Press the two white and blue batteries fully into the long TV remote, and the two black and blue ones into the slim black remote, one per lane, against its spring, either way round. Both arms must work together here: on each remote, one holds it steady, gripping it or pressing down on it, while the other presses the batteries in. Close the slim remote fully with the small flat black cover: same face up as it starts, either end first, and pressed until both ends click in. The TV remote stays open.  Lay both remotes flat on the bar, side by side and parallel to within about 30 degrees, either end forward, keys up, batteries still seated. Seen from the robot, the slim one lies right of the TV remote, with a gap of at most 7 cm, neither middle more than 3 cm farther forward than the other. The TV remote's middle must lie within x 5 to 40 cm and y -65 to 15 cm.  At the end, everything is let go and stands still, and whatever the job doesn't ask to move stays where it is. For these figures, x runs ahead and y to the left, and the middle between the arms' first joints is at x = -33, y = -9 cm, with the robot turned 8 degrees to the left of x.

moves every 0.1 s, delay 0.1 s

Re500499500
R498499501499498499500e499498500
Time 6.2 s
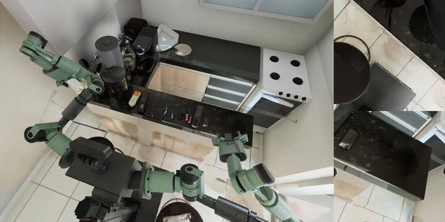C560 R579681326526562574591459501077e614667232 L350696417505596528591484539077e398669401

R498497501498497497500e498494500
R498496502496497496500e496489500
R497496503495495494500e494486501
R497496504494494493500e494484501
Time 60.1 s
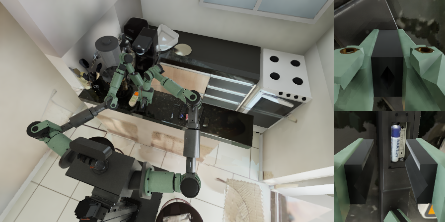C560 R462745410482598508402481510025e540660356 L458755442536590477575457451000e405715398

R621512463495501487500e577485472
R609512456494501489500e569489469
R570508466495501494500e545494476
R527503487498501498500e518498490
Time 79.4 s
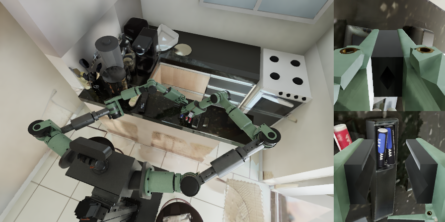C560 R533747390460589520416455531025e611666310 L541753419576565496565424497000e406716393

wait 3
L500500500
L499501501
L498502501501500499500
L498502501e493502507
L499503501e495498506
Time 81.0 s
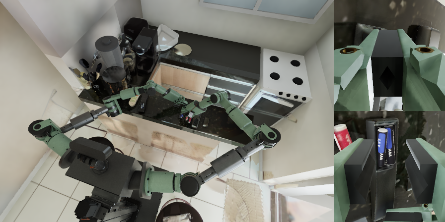C560 R533747390460589520416455531025e611666310 L540756419577564496564423496000e403716397

L498502501
L498503501
L499502500
L499502500e496494505
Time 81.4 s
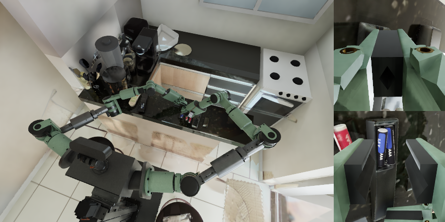C560 R533747390460589520416455531025e611666310 L539756418577564496564423496000e402716397

L498503500e495493506
L498502502
L498502501
L498503500
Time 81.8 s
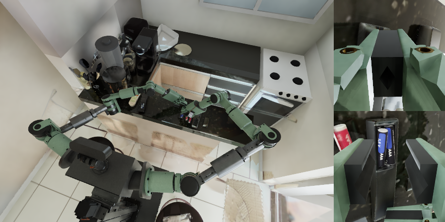C560 R533747390460589520416455531025e611666310 L539756418577563496563423496000e401715399

L498503500
L500500500
hold
hold
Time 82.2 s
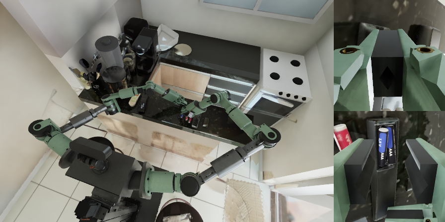C560 R533747390460589520416455531025e611666310 L539756419577563496563423497000e400715399

hold
L499502500
L498502500
L498502500
L498503501
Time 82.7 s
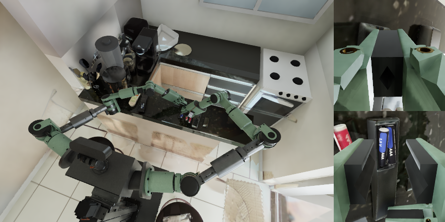C560 R533747390460589520416455531025e611666310 L539756418577563496563422497000e400715400

L499502501
Le497497503
L499502500e497497503
L499502501
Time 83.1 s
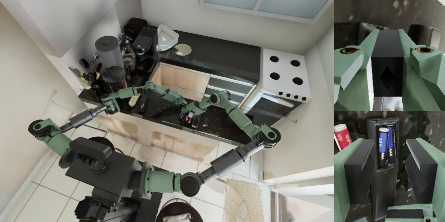C560 R533747390460589520416455531025e611666310 L539756418578563496563422497000e399715400

hold
L499502500
L499502500
L499502500
R496505501500500500475 L499501501
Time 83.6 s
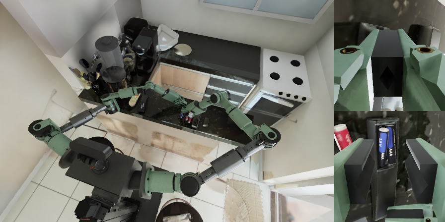C560 R533747390460589520416455531025e611666310 L539756418578563496563422497000e399715400

R492509502500500500475 L499501501
R491510502500501499486 L498502500
R491510502 L499502500
R493507501 L499502500
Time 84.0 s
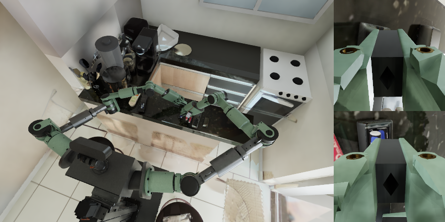C560 R529750391460589521416455531000e610666312 L539756418578563496563422497000e399715400

R498505502 L499502501
R501505503 L499502501
R501505503 L499502501
R501505503
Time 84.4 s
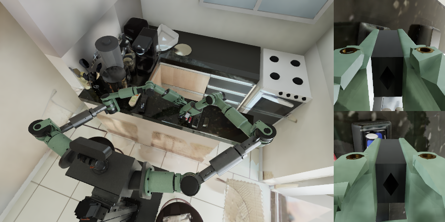C560 R528753392460589521416455531000e609667314 L539756418578563496563422497000e399715400

R501505502 L499501500
R501504502 L499501500
R501505502 L499502501
R501505501 L499502501
